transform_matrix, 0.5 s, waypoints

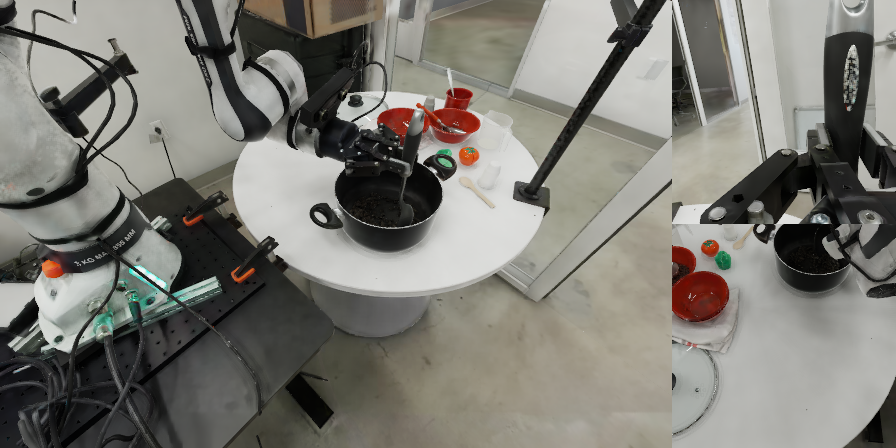R 426 -260 242, 18 -98 3, -97 -19 -13, 26. Camera 62 -463 550, 45 48 -76, 70 -71 -4
matrix: -0.134 -0.974 0.184 0.426 0.005 -0.186 -0.983 -0.260 0.991 -0.130 0.030 0.242; gripper: 0.026

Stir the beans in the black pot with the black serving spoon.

matrix: -0.089 -0.996 -0.021 0.413 0.120 0.010 -0.993 -0.190 0.989 -0.091 0.118 0.242; gripper: 0.000
